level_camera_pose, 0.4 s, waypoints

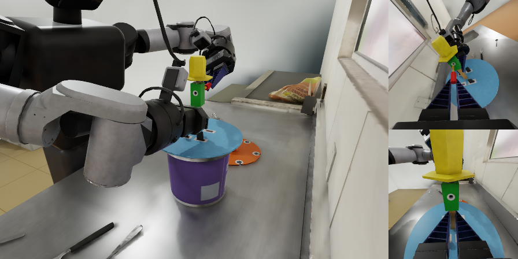R 8 197 533, 40 14 90, 91 0 -41, 14. L 41 145 600, -26 27 -93, -78 51 37, 14. Camera 424, 0 41 91, 100 0 0
R502549383540514590591500459014 L510536400474527407422551537014

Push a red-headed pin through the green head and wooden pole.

R502549383540515590591500459000 L510536399473527408422551538000
